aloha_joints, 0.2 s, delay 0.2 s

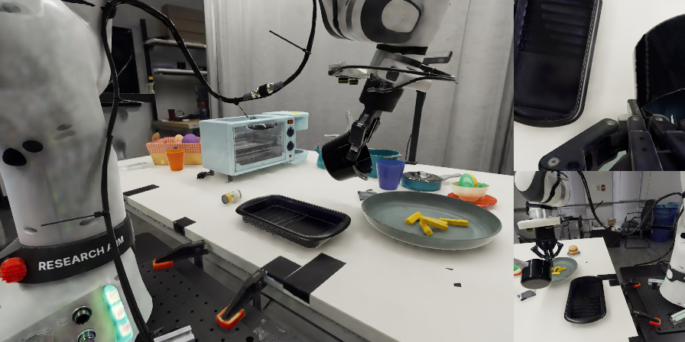R joints -26 14 10 -119 19 122 53, 532 -84 146, -7 35 -94, 99 16 -1, 4. Camera -65 -387 286, 67 70 -26, 71 -70 -4
[-0.460, 0.244, 0.182, -2.077, 0.339, 2.125, 0.927, 0.05]

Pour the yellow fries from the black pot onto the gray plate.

[-0.311, 0.088, 0.224, -2.278, -0.010, 2.368, 1.113, 0.00]
